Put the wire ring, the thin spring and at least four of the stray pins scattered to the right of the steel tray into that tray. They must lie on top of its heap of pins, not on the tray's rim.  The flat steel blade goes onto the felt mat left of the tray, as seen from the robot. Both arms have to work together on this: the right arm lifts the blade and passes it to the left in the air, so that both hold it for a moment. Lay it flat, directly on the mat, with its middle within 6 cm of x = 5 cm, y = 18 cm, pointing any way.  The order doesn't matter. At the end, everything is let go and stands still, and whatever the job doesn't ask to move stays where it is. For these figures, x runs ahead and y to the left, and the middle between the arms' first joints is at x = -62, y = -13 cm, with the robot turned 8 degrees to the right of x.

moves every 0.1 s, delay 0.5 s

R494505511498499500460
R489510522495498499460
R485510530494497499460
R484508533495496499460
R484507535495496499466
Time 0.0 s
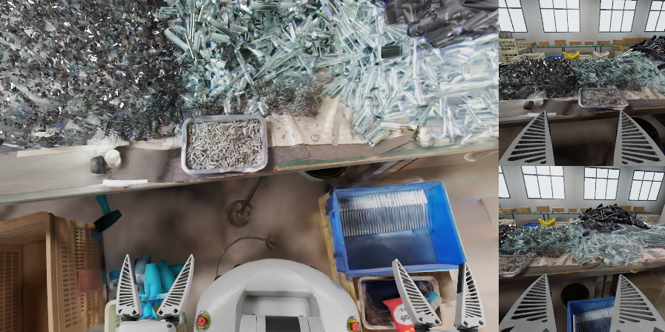C573 R584656245505534594600499495119e557611085 L448659248499536593600502500119e447607084

R490502524497498499489
R490502525497498499500
R486508528495497499500
R485509534495496499500
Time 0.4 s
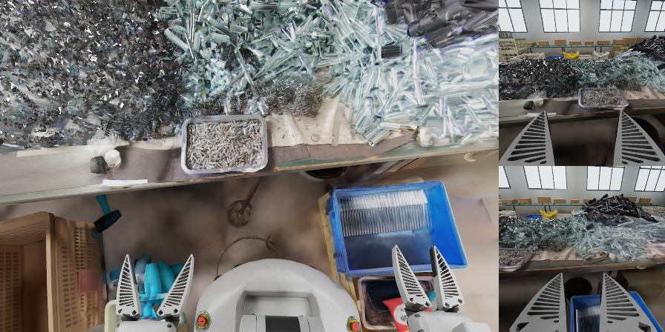C573 R581661251503541591600498497067e560622091 L448659248499536593600502500119e447607084

R492503523498498499500
R491504523497498499500
R487511527494497499500
R486510534494497499500
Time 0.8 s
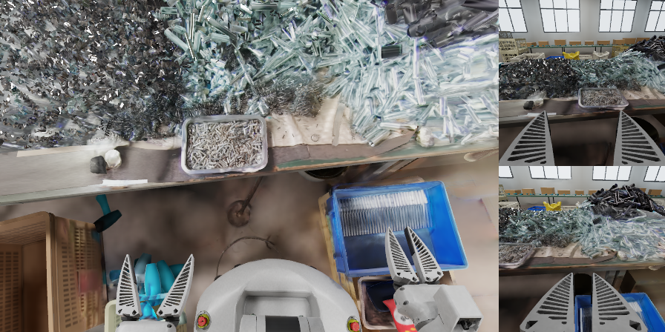C573 R575666263499549587600498502031e564641109 L448659248499536593600502500119e447607084

R490504524497498499500
R490506522495498499500
R487511526493497499500e562503564
R492512533491498497500e563499576
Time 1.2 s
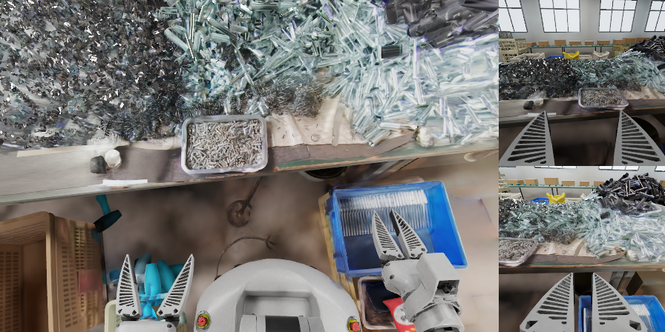C573 R570670272496555584600497506031e567652127 L448659248499536593600502500119e447607084

R497508526492498497500e552495564
R497509532492498497500e538493568
R495511539492498497500e526490570
R494509542493498497500e513488564
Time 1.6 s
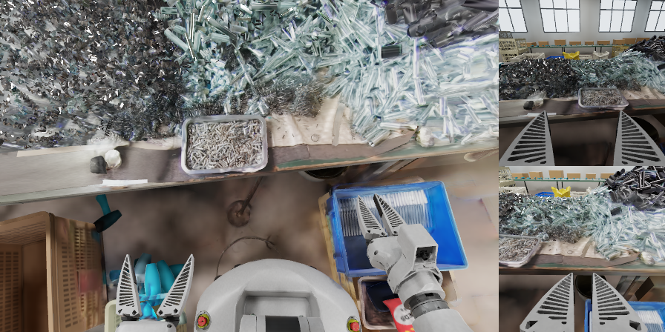C573 R563674282492558581599499511031e572656144 L448659248499536593600502500119e447607084

R498501528497499498500
R495501525497499499500
R487510527495497499500
R484511532494496499500e506482545
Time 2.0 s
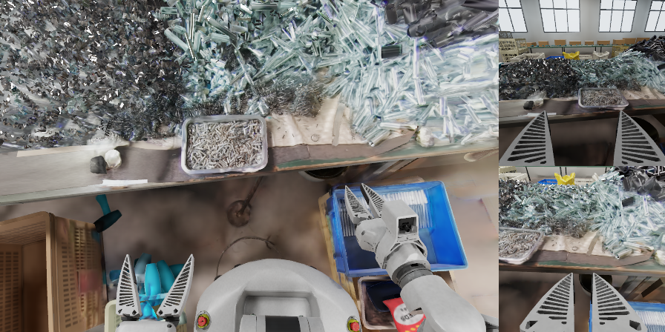C573 R558680290490566574599499515031e585656162 L448659248499536593600502500119e447607084

R492504523496498499500e513484531
R499502527497500499500
R491508530495498499500
R486509534494497499500
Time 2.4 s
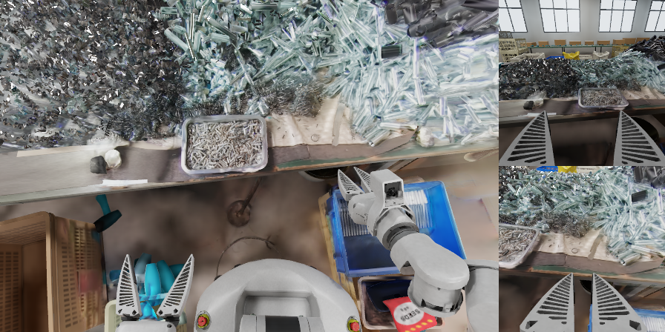C573 R556683301489572569598498518031e588652180 L448659248499536593600502500119e447607084

R491502524497498499500e506479529
R493504524498499500500e511479525
R498510531498500499500
R496510534497500499500
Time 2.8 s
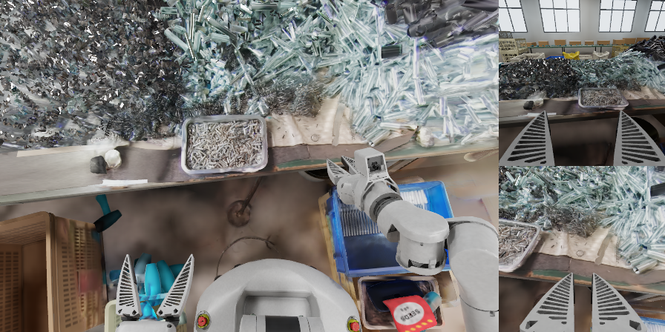C573 R551688310487577562598499522031e590646193 L448659248499536593600502500119e447607084

R495503524
R496503520e503485515
R497508517e506487511
R503505519
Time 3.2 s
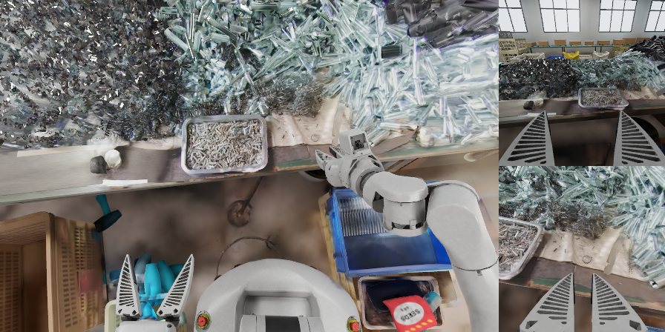C573 R546694320486581556597499526031e590639205 L448659248499536593600502500119e447607084

R502503516
R499504511
R498504509
R499503508
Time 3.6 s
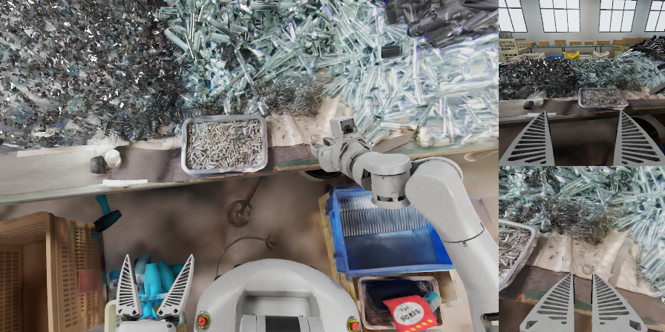C573 R543698328485583554596500526031e588633212 L448659248499536593600502500119e447607084

R499502507
R499502506
R498502506
R498503506e501495504
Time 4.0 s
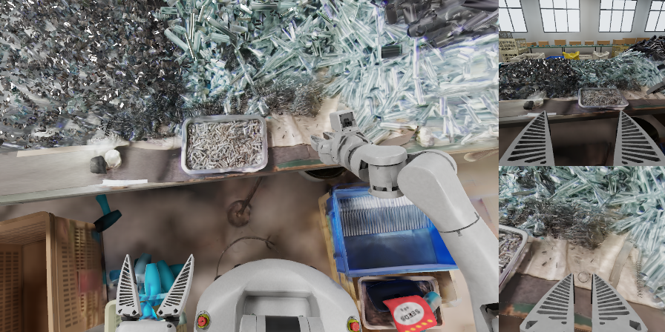C573 R544701333486583554597500526031e588630215 L448659248499536593600502500119e447607084

R499501504e502495504
R502497504
R501498502
hold
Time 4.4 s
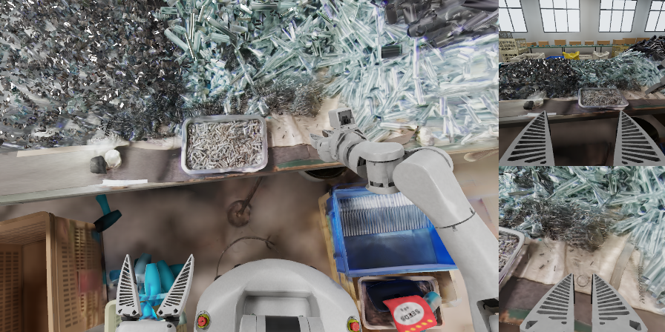C573 R544702335486583554597500525031e587629216 L448659248499536593600502500119e447607084

hold
hold
hold
R500505502
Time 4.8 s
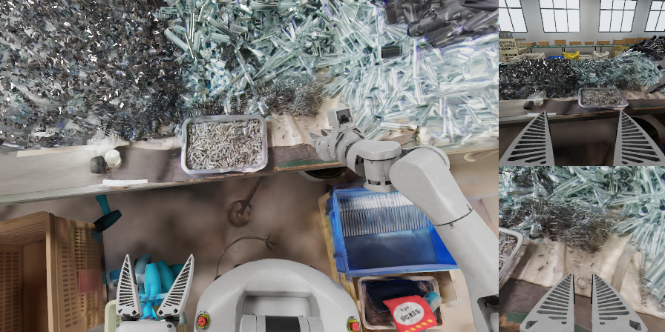C573 R544703336486583555597499526031e587628217 L448659248499536593600502500119e447607084

R499510503
R500510502
R499507501
R499505500
R499505499
R500504499
R500505499
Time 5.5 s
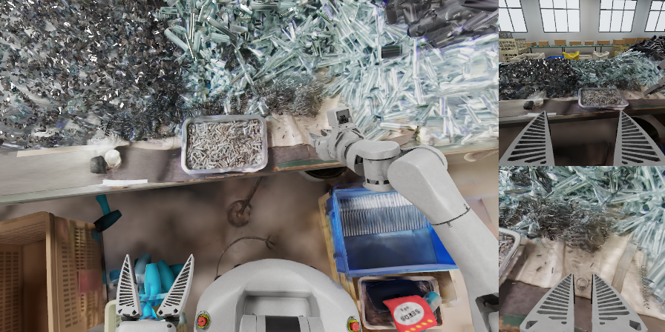C573 R544705337486583555597500525031e586628218 L448659248499536593600502500119e447607084

R500505499
R499504498
R499504499
R499504499
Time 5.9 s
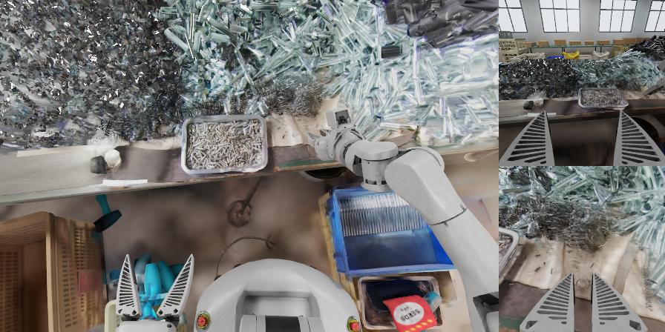C573 R544706337486582555597500525031e586628217 L448659248499536593600502500119e447607084

R500503498500499500495
R500502499500499500495
R501502499500499499494
R500502499500500499494
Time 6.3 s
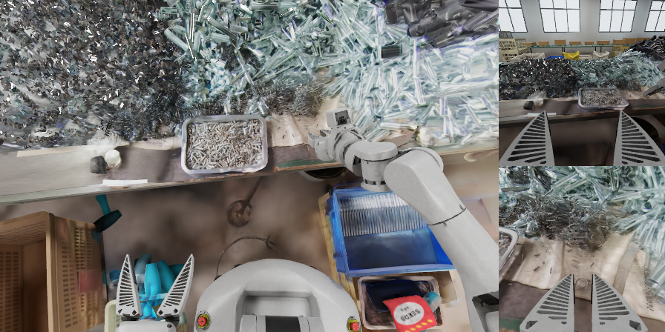C573 R544707337486582555597500525031e586628217 L448659248499536593600502500119e447607084

R500501499500500500494
R500500499500500500494
R500500499500500500495
R500500500500500500495
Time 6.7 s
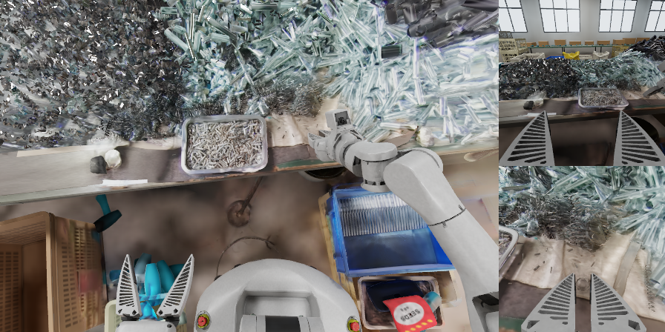C573 R543707337485582555597500526026e586628217 L448659248499536593600502500119e447607084

R500497500500500500507
R499494500
R497487500
R496481500
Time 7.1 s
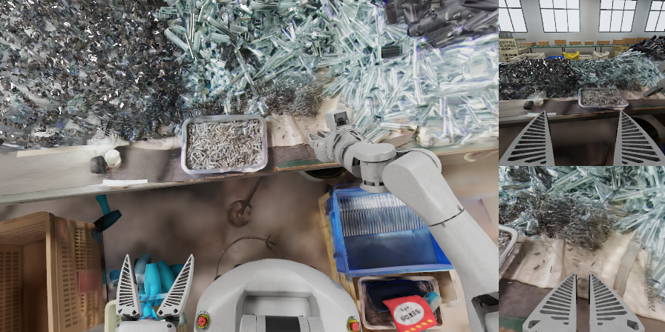C573 R543708337486582555597500526021e586628217 L448659248499536593600502500119e447607084

R494473499
R494468498
R496479499
R499491500
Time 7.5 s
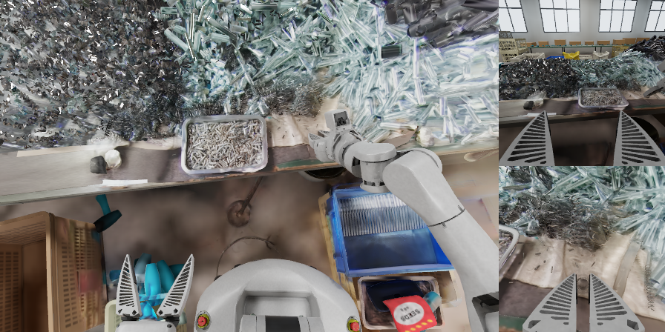C573 R543707337486582555597499526021e586628217 L448659248499536593600502500119e447607084

R500497501
R500497501
R500498501
R500498501
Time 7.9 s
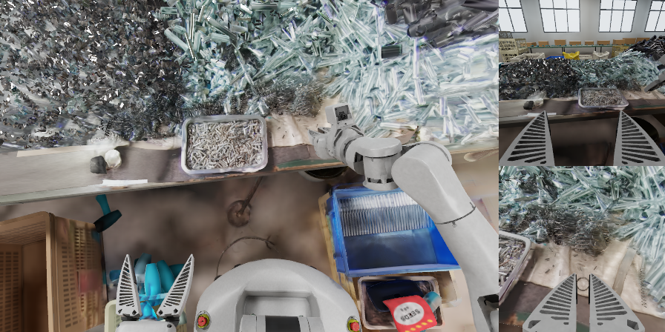C573 R541698336486583555597500526021e586627218 L448659248499536593600502500119e447607084

R500498501
hold
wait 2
R487499499
R474499497
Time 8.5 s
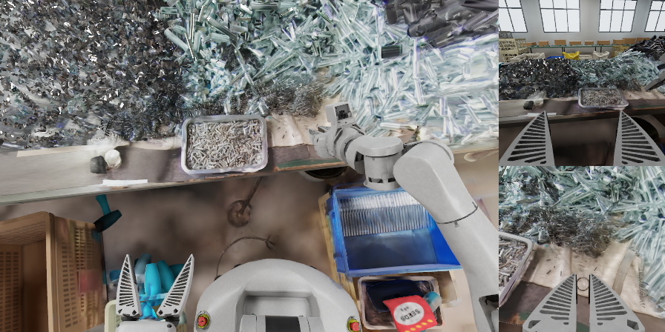C573 R541697336486582555597499526021e586627219 L448659248499536593600502500119e447607084

R462499495
R460499495
R462499496
R462499496
R460500495
R461500495
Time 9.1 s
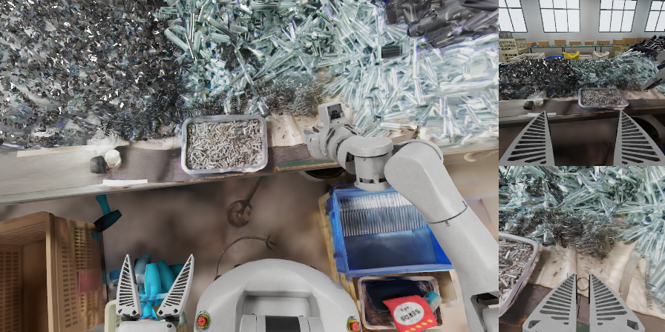C573 R535696335486582555597499526021e582627219 L448659248499536593600502500119e447607084

R462499496
R462499496
R464499496
R463499496
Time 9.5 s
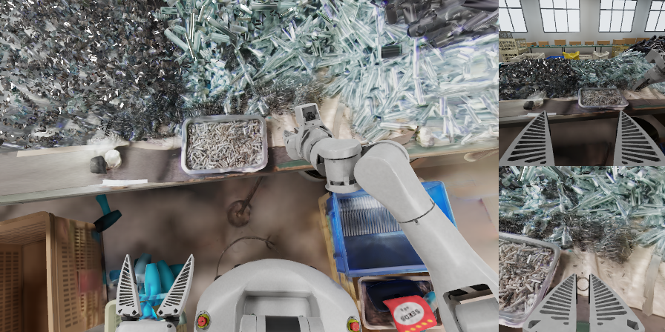C573 R523695334486582555597499526021e574627220 L448659248499536593600502500119e447607084

R462499497
R463498497
R468501497
R474503498
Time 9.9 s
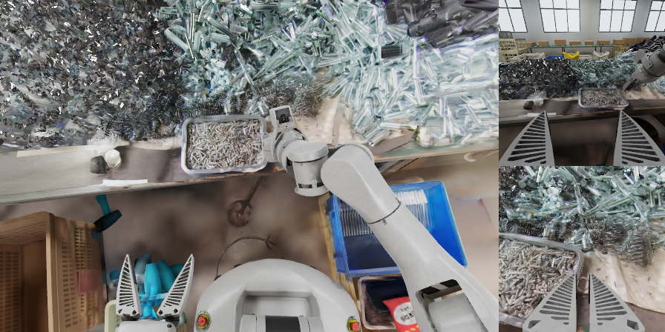C573 R507695333486583555597500526021e563625221 L448659248499536593600502500119e447607084

R478504498
R482503499
R485503499
R488502500
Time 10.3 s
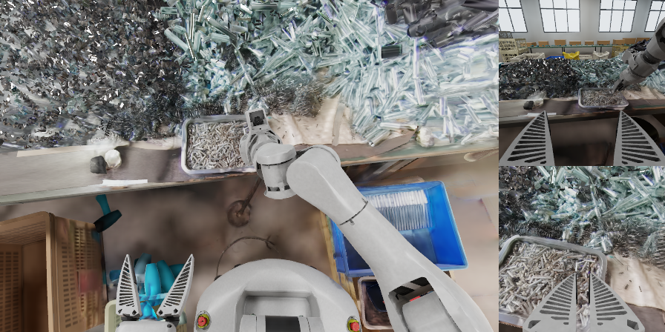C573 R493695331486583554597500526021e553622221 L448659248499536593600502500119e447607084

R491501500
R493501501
R494503500
R494503500
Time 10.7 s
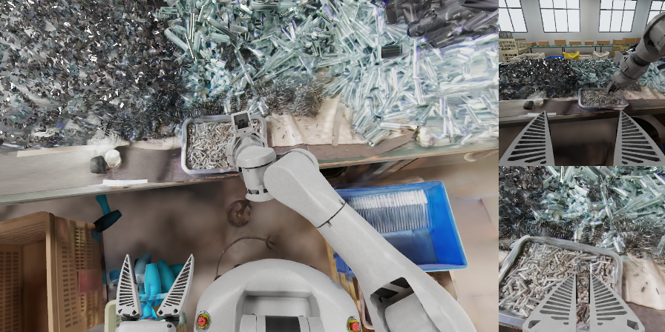C573 R486697331486583554597500526021e546619220 L448659248499536593600502500119e447607084

R494503500
R494502501
R496501501
R498500501
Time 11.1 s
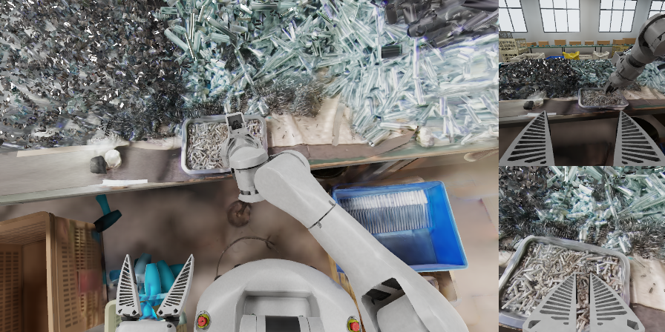C573 R483698330486583554597500526021e543618220 L448659248499536593600502500119e447607084

hold
hold
hold
hold
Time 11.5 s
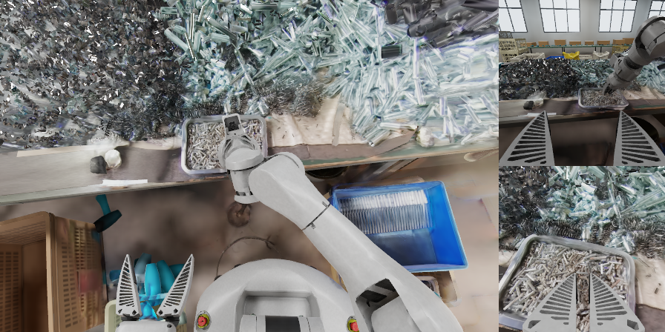C573 R481699330486583554597500526021e541617219 L448659248499536593600502500119e447607084

R499500500500500500514
R499500500500500500512
R500500500500500500507
hold
hold
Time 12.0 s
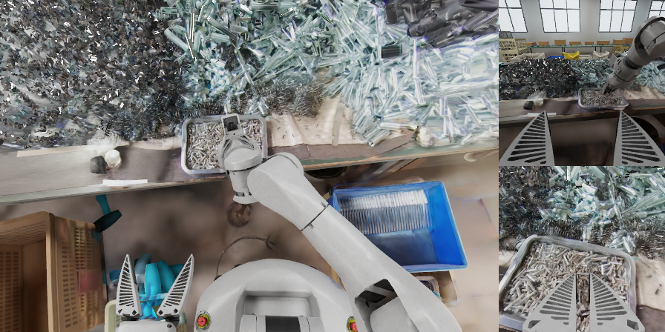C573 R481699330486582555597500526021e540616219 L448659248499536593600502500119e447607084

hold
R501495500
R501489500
R513490501500502500495
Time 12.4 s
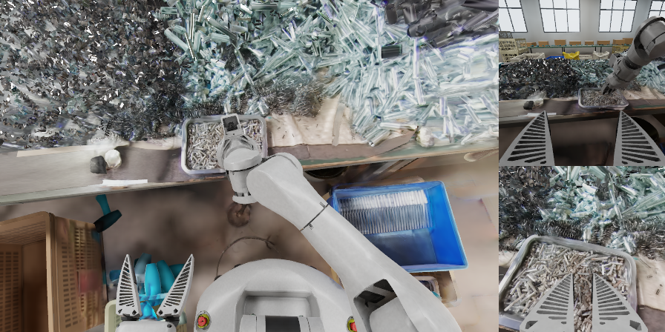C573 R480699330486582555597500526032e540616219 L448659248499536593600502500119e447607084

R526493502500504501495
R535500501499503500494
R538504501499502500494
R540504502499503500494
R527504500499502500494
R526504500499501500500
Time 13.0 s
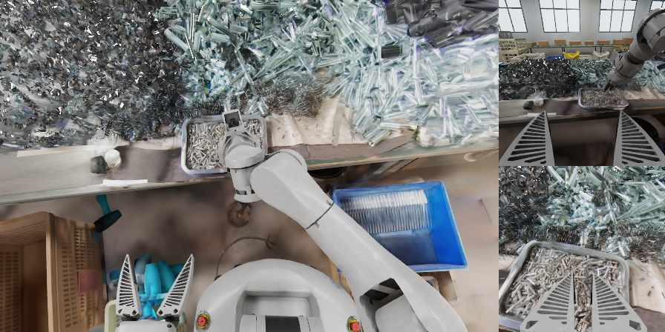C573 R483694332487582556597499524029e543618220 L448659248499536593600502500119e447607084

R531502501499502500500
R539503503e516510496
R525503500e507508496
R523506497499501500500
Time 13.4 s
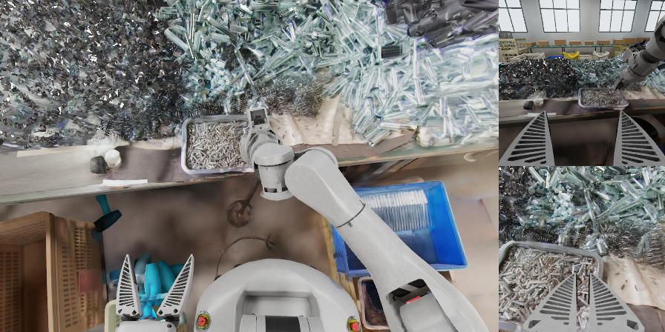C573 R496694333488582557598499521020e553623220 L448659248499536593600502500119e447607084

R529504500
R538503502499502500500
R525503501
R525503501499502500500
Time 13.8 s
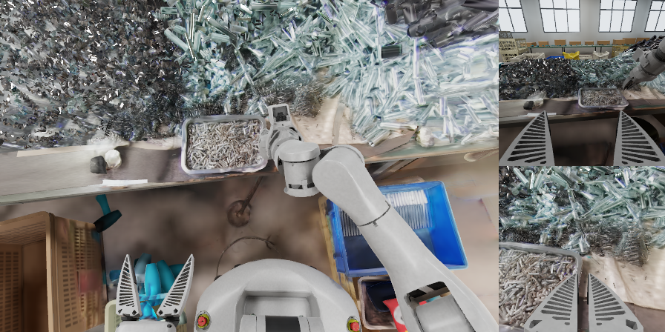C573 R509694334490582557598499518016e560627219 L448659248499536593600502500119e447607084

R531502501
R538502502499502500500
R526502500
R525502501499501501500
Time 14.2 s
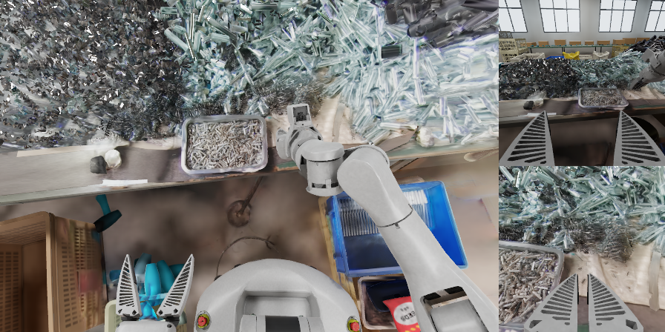C573 R521694335491582557599499517016e566629218 L448659248499536593600502500119e447607084

R530502501499501501500
R539502503500503500500
R523502500
R523502500
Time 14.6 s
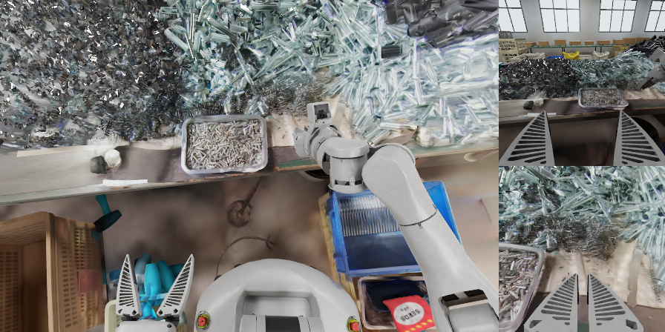C573 R532695336493582557599499514016e573630218 L448659248499536593600502500119e447607084

R530501502499501501500
R540501503499502500500
R527501502
R528500503500502500500
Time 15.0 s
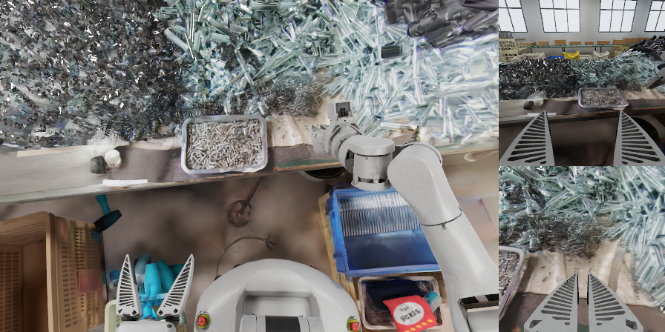C573 R544695337494582557599499512016e579630217 L448659248499536593600502500119e447607084

R533501504500502500500
R537501504500503499500
R526501503
R517507503500502500500e512496499
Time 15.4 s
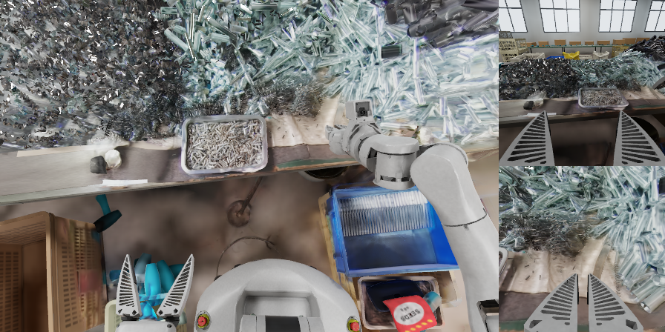C573 R554695337494582556599500511016e585630216 L448659248499536593600502500119e447607084

R513513502e510498498
R513512502500503501500
R510511502
R506512500
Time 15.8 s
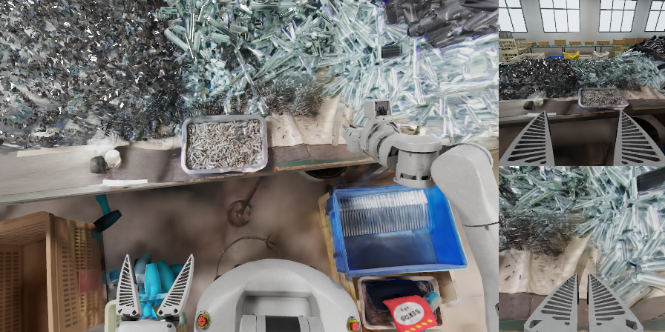C573 R566696338496583556600499508016e590629216 L448659248499536593600502500119e447607084

R505510499
R505508499500501500500
R505508499
R504508498499501500500
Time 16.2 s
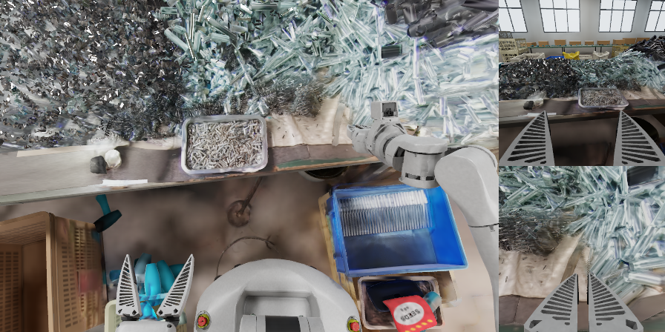C573 R570699339497582557600500506016e593628215 L448659248499536593600502500119e447607084

R504508498
R503507499
R502505500
R503504499
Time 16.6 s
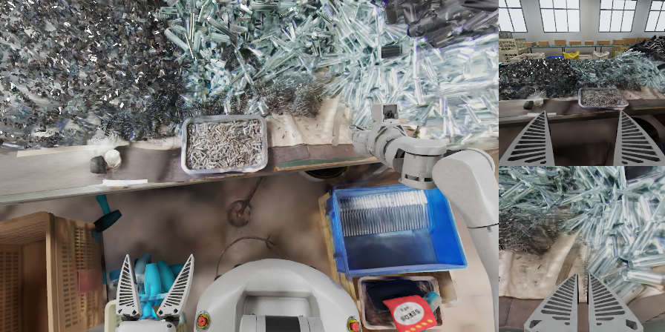C573 R572702339497582557600500505016e593629214 L448659248499536593600502500119e447607084

R503503498
R502503498
R502503498
R502503498
